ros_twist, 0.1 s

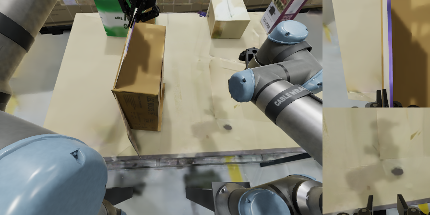R 417 -331 313, 0 0 -100, -8 -100 0, 36. L 527 94 562, 4 43 -90, -8 -90 -44, 5. Camera 64 -4 900, 44 0 -90, 1 -100 1

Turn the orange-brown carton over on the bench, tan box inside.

right_twist: {linear: {x: 0.009, y: 0.041, z: -0.001}, angular: {x: 0.00, y: 0.00, z: 0.00}}
right_gripper: {position: 0.036}
left_twist: {linear: {x: 0.005, y: 0.057, z: -0.025}, angular: {x: 0.08, y: 0.00, z: 0.00}}
left_gripper: {position: 0.000}
